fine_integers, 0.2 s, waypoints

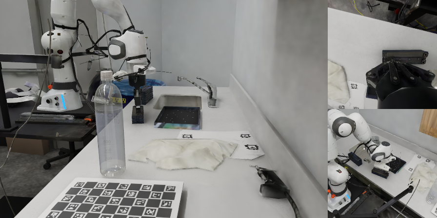R 399 -152 54, -1 0 -100, -18 98 0, 4. Camera 635 -1264 387, -10 95 -28, 99 11 -1
39900,-15184,5383,2858,-31208,10,426

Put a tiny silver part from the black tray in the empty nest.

39887,-15158,5406,2869,-31219,21,187
